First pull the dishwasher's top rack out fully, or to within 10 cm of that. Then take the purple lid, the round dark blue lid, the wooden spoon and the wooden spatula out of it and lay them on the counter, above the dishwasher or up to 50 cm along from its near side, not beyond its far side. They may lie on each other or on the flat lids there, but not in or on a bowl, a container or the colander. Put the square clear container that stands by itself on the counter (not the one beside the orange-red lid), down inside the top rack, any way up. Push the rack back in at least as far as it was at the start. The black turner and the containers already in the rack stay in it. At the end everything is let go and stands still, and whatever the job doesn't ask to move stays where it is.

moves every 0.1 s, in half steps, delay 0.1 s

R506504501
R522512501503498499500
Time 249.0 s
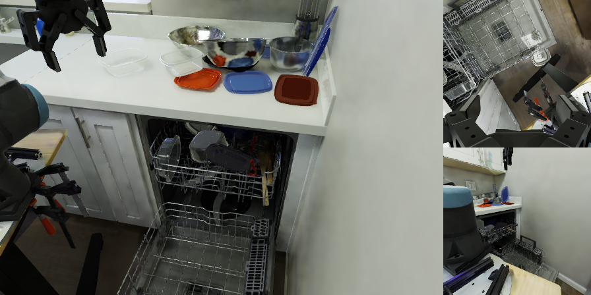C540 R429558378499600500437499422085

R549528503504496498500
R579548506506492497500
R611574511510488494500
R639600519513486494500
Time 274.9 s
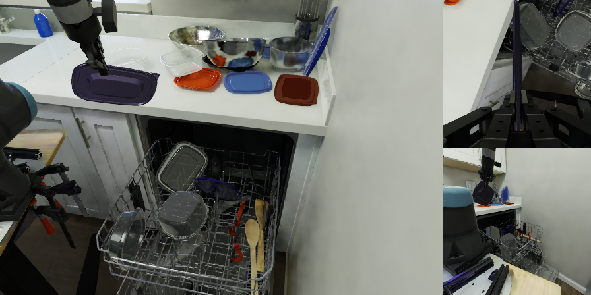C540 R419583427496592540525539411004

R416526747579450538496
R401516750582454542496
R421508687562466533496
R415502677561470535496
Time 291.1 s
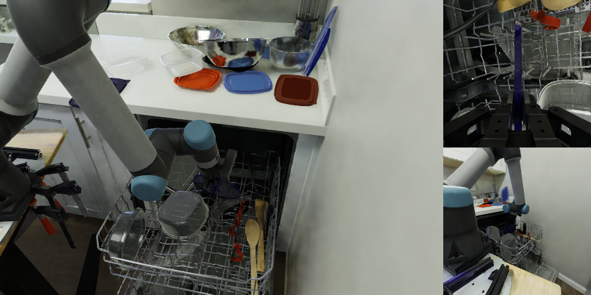C540 R490679417511594533469535412008

R493458484
R493456484
R492454486
R494460487
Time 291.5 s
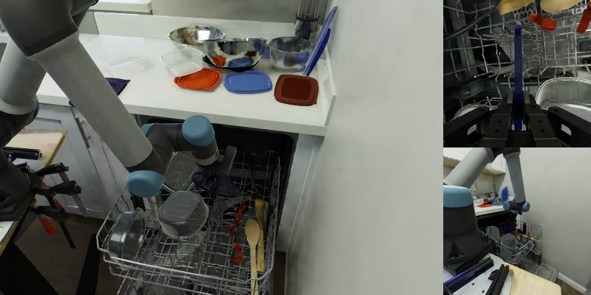C540 R489674415511594533469535412008

R494460487
R492460486
R492458486
R492456486
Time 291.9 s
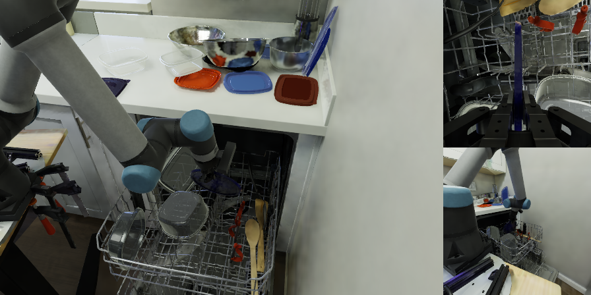C540 R488669414511594533469535412008

R493454484
R494460487
R494470490
R496482495
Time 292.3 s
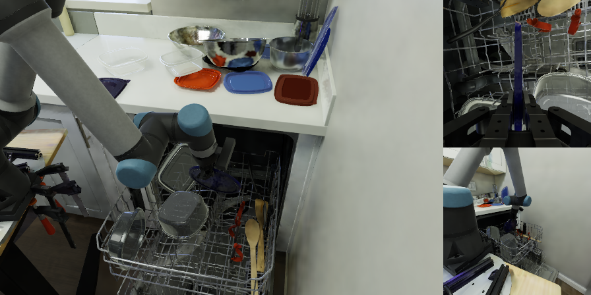C540 R488664412511594533469535412008

R497490498
R497496501
hold
hold
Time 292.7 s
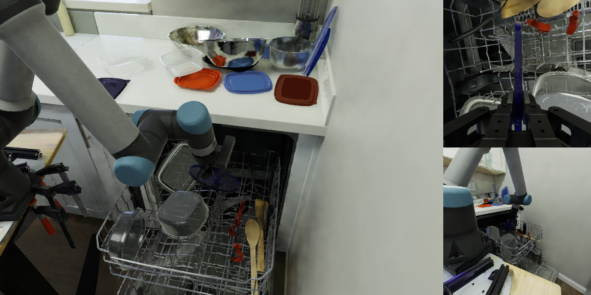C540 R487663412510594534469535412008

hold
R497496501
R497484501500494500492
R496466502500486500492
R495442504500478500492
R493416508503468499492
R487388511503460499492
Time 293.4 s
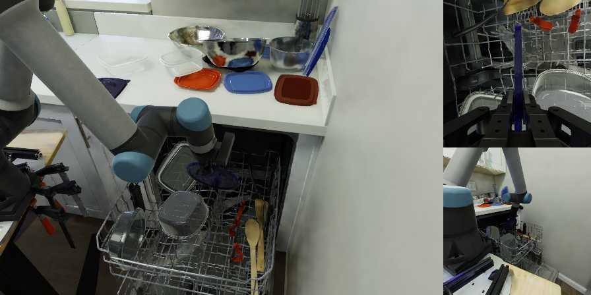C540 R487658412508594534474535410008

R478364515505454499492
R468342516506448497492
R454324520509442496492
R440308524512438495492
